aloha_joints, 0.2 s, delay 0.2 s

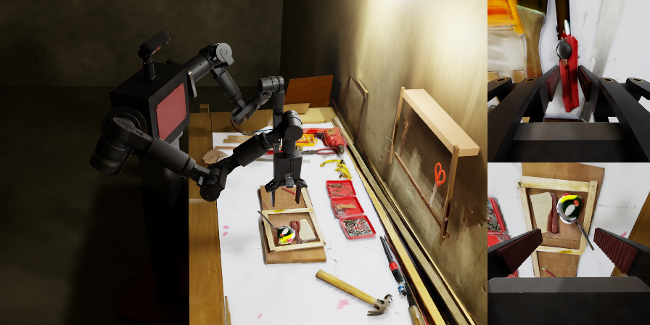R joints -27 87 101 -69 9 127 81, 544 -152 156, 0 0 -100, -86 -52 0, 85. L joints 58 85 -84 -113 -32 133 -73, 353 383 24, -1 0 -100, 36 -93 0, 32. Camera 862 -1473 1265, -28 78 -56, 94 34 0
[1.014, 1.476, -1.457, -1.978, -0.559, 2.316, -1.267, 0.38, -0.471, 1.520, 1.763, -1.204, 0.161, 2.211, 1.406, 0.99]

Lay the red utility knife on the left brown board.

[0.766, 1.464, -1.481, -1.965, -0.762, 2.510, -1.391, 0.29, -0.471, 1.520, 1.763, -1.204, 0.161, 2.211, 1.406, 1.00]
